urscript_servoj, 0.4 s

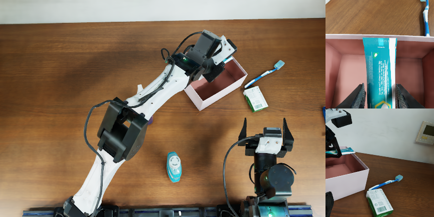R joints -2 1 1 -4 6 -13, 244 -276 192, 99 -14 -5, -13 -96 24, 98. L joints -40 139 122 -28 7 14, 482 -177 123, 46 -54 -71, -80 -60 -6, 30. Camera -1 7 920, 37 0 -93, -1 -100 -1
servoj([-0.0373, 0.0107, 0.0195, -0.0690, 0.1131, -0.2292]) # right
rq_move(0) # right
servoj([-0.7038, 2.4271, 2.1362, -0.4971, 0.1156, 0.2380]) # left
rq_move(178) # left

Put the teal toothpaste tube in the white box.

servoj([-0.7072, 2.4980, 2.0678, -0.4334, 0.1555, 0.2605]) # left
rq_move(229) # left
